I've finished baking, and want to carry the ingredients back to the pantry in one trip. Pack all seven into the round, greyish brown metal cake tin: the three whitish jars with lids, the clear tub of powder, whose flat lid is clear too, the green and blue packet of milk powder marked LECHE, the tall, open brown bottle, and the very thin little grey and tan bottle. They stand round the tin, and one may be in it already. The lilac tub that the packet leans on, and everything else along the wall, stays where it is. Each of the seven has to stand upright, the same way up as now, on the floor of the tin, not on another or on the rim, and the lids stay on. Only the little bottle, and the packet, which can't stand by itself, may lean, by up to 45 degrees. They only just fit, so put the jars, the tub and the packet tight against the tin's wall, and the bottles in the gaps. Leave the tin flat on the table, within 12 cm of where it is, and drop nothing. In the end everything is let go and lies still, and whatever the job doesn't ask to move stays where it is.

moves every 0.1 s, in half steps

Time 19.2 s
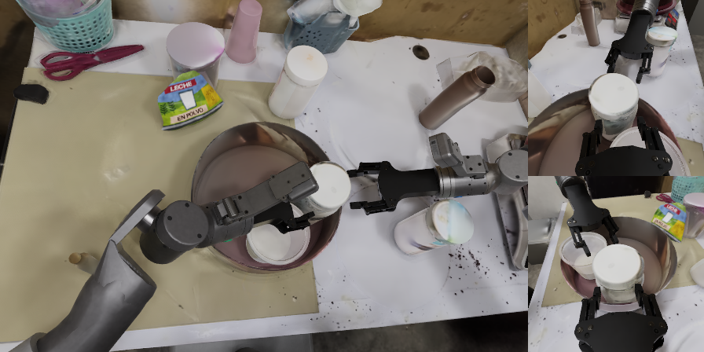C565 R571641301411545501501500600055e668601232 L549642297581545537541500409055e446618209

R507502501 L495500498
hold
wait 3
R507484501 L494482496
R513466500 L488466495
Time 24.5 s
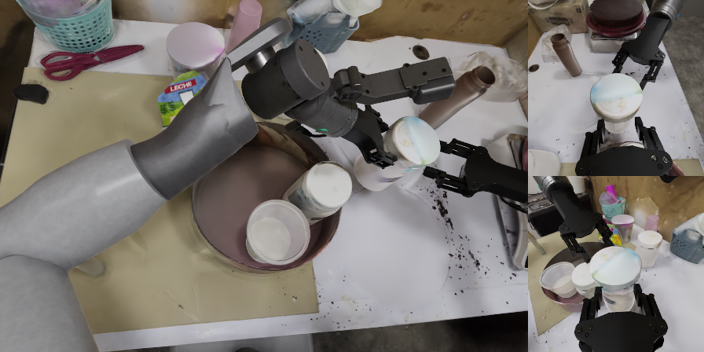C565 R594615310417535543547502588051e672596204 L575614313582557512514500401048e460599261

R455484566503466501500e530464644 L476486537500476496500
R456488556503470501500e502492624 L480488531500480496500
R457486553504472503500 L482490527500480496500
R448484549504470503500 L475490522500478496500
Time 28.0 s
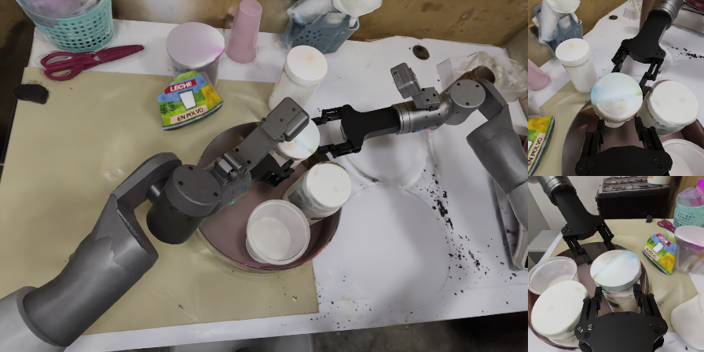C565 R554637324407534485484500599050e647603263 L537637316559556558570500428047e442611223

R514536488e504494503 L539528498
R501528488e501490506 L528522497
R494520488 L519514497
R495508494500498500514 L507508496501500497506
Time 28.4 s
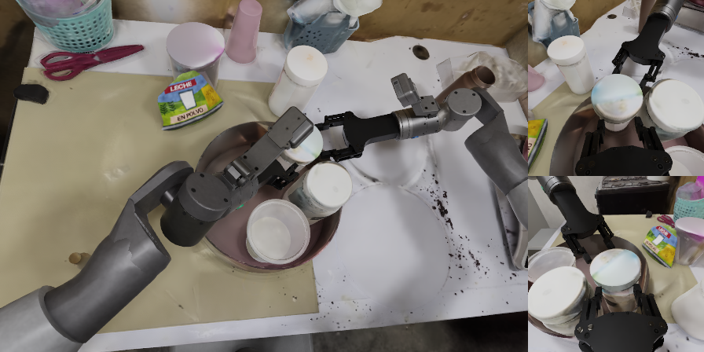C565 R557641325407534485484500599052e648602263 L540641316560555558570500428048e443613223

R501506497499500498500 L496512493498500501506
R510504497499500498496 L490510489
R519502502500500500494e513482504 L484502490
R514502502500500500494e512482505 L489500492
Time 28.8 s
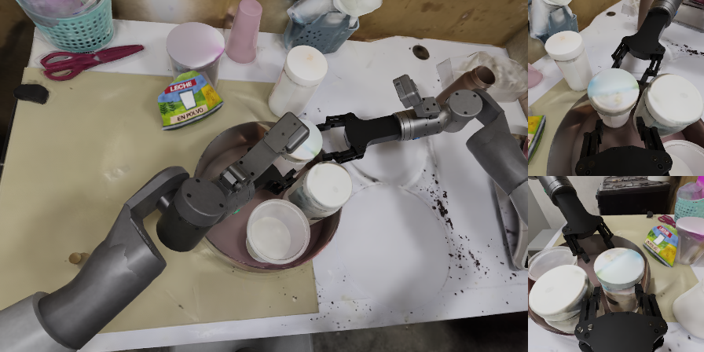C565 R558642325407534485484500599055e649600263 L539643314560556558570500428053e442612222

R508504503 L495500498
L497500499
hold
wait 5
R505482502 L496482496
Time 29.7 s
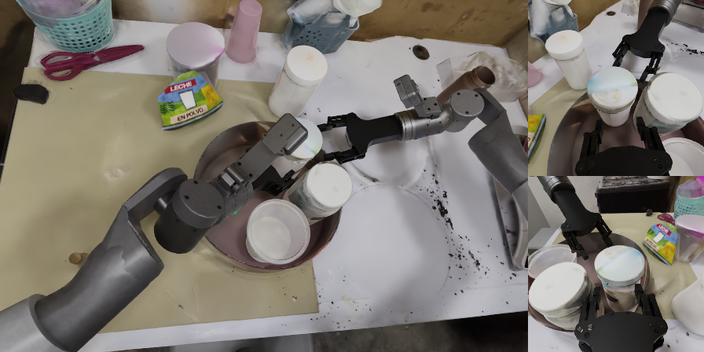C565 R559642325407534485484500599054e650599264 L538642314560556558570499428053e442611222

R513464503 L491464491
R513442503 L485444501501502502500
R507428501 L482434509501504502500
R502450499 L462460535502514504500
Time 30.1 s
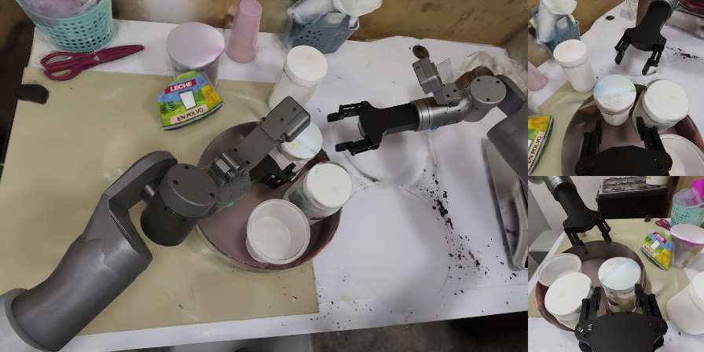C565 R561631325407534485484500599054e653595263 L536632314562556555567499425053e439608223

R500478500 L442496554501522506500
Re505480506 L409524577496520511500
Re506478508 L404528585496518509500
R504504500 L395526594496510511500
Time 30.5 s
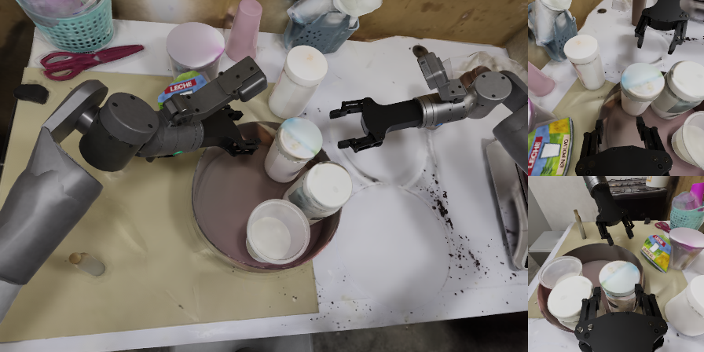C565 R561629325407534485484500599054e654592264 L520636328566561543554501416053e436599230

L396524591495504512500
L400516591496496509500e520494548
L403514592495488507500e523500546
Re503484505 L414522582496484504500
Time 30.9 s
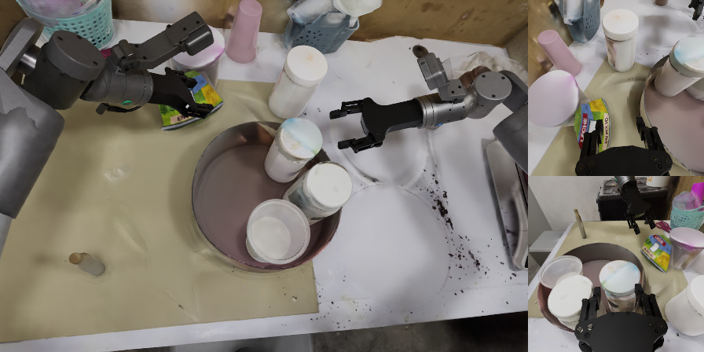C565 R561629325407534485484500599054e654592264 L499640345561567543557502418053e439597239

Re504482507 L422530576496482506500
L447534549496486504500
L467526532497492504500
L488516515
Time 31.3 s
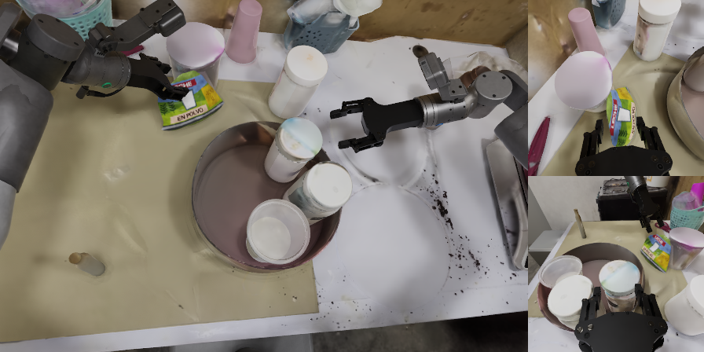C565 R561630325407535485484500599054e655590265 L489646354554570547564502423053e442597244

L498506505
L504500500
hold
hold
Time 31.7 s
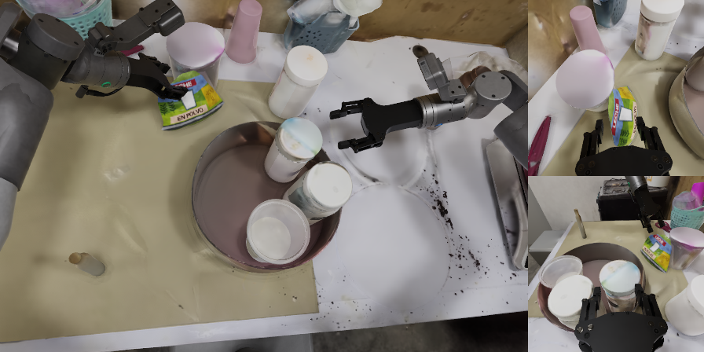C565 R561630325407534485484500599054e655590265 L489646355554570547564502423053e442597244

hold
hold
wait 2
L504514504
L511530508
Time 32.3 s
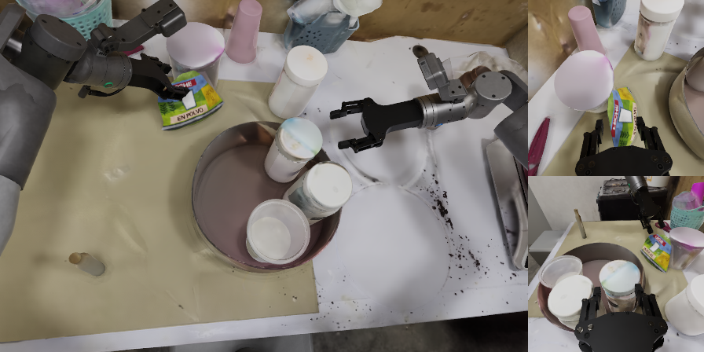C565 R561630325407534485484500599054e655590265 L490648355554569547564502423053e443597245

L514544511
L514552511499502498500
L513548509
L510542506
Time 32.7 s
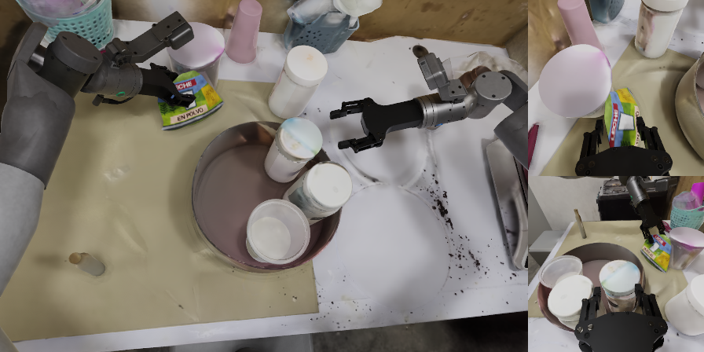C565 R561630325407534485484500599054e655590265 L493656357556569546563502422053e447600248

L504524504500500500493
L500510500500500500493
L497502499500500500486
L497502499500500500486
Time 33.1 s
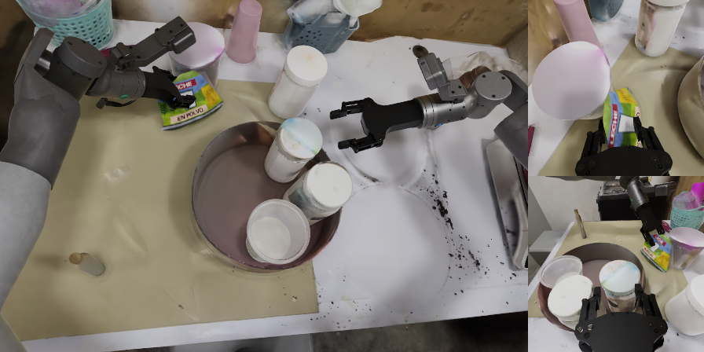C565 R561630325407534485484500599054e655590265 L493658358556569546562502422040e448601248

L498502501500500500486
L497502499498500501486
L499502498500500500486
L500502500500500500486
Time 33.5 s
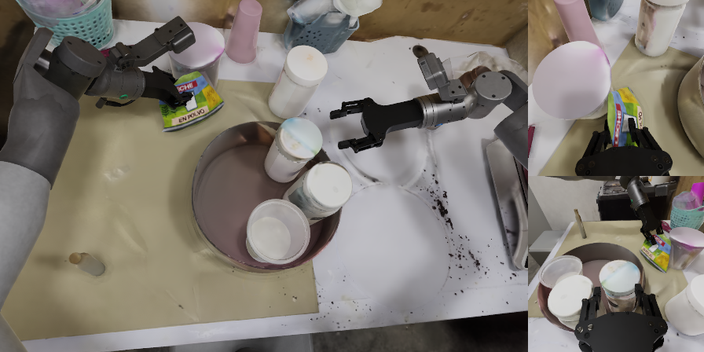C565 R561630325407534485484500599054e655590265 L493658358556569546562502422026e448601248

L500502500500500500486
L498502501500500500486
L498502501500500500487
L498502501498500501487
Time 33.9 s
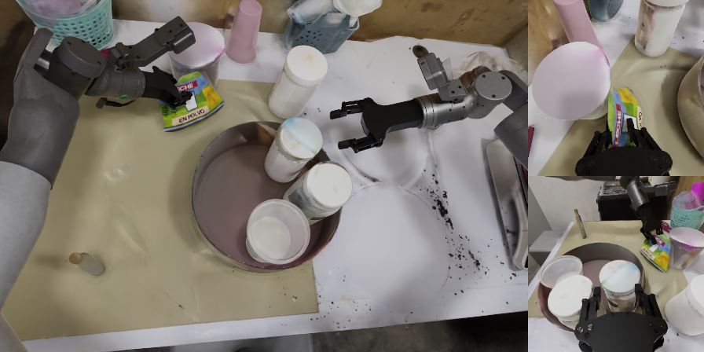C565 R561630325407534485484500599054e655590265 L493658358556569546562501422022e448601248

L497502499499500503493
L497500499501500502493
L504484491504500496493
L511468481508500489490
